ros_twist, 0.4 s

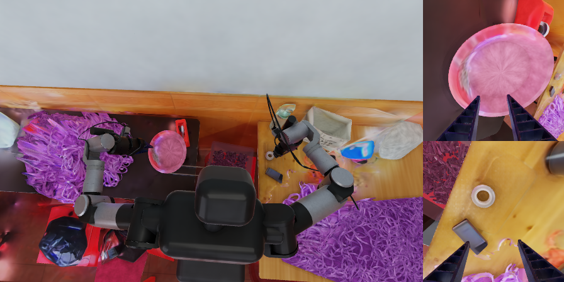R 369 -352 101, -1 0 -100, 53 -85 0, 65. L 345 350 132, 25 -52 -82, 36 -74 57, 40. Camera -1 8 1333, 32 1 -95, 6 -100 1

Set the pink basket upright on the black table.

right_twist: {linear: {x: 0.000, y: 0.000, z: 0.000}, angular: {x: 0.00, y: 0.00, z: 0.00}}
right_gripper: {position: 0.066}
left_twist: {linear: {x: -0.024, y: -0.008, z: -0.012}, angular: {x: -0.08, y: 0.00, z: 0.17}}
left_gripper: {position: 0.040}
